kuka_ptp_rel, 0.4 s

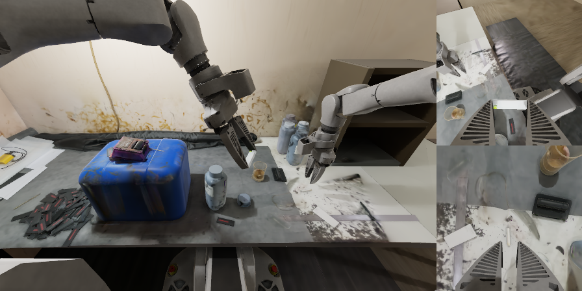R joints 18 -40 -140 -59 32 0 60, 336 -381 77, 1 -2 -100, 99 12 1, 30. L joints -21 44 93 -110 -50 36 -66, 150 -55 336, -18 -49 -85, -91 41 -5, 68. Base. Camera -235 24 615, 84 0 -54, 0 -100 0

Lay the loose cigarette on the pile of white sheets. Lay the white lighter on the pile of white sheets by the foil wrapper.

R: PTP_REL {A1 -0.86, A2 0.26, A3 -0.05, A4 1.01, A5 -0.40, A6 0.64, A7 -0.12}
R: GRIP(32.1)
L: GRIP(64.9)
